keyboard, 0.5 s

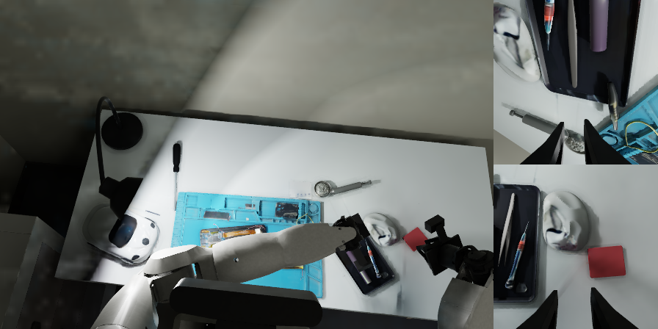R 499 1190 317, -25 85 47, 88 0 47, 27. L 304 1232 369, 24 92 30, -86 35 -38, 16. Camera 1326, 1 91 42, 100 -2 0

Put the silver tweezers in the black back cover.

L> a40 r29 w19
